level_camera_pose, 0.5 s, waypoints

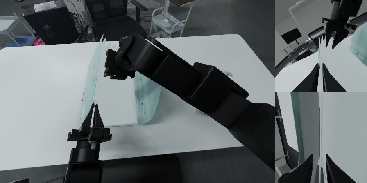R -106 356 277, -64 76 7, 77 64 6, 24. L -128 335 140, -2 -5 100, 89 46 4, 7. Base. Camera 547, 0 86 50, 100 0 0
R474589319436576507577564506024 L468584285498495600589546504007 B500500500

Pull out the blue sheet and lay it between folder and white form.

R464601319437577506578563505024 L468584285498495600589546504003
